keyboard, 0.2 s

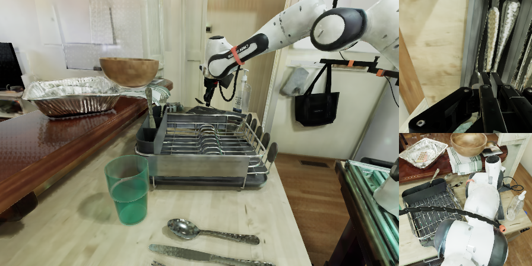R 61 294 1036, -3 95 30, -32 28 -91, 5. Camera 374, 2 42 91, 100 -4 0

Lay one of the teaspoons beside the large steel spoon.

> r3 s1 x5
